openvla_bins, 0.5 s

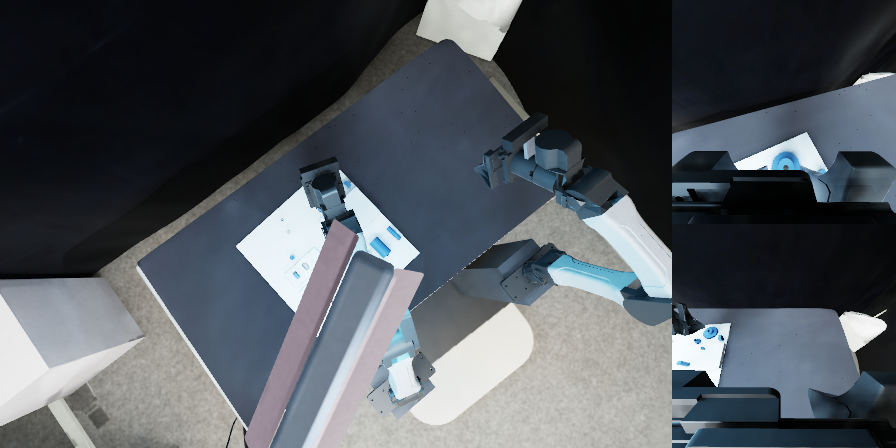R 372 -151 871, -44 -49 75, 80 -60 8, 74. L -39 -103 1017, -26 -62 74, 94 -34 5, 49. Camera 1075, 0 -13 -99

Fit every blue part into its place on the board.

128 128 128 128 128 128 255 130 130 138 128 127 128 170
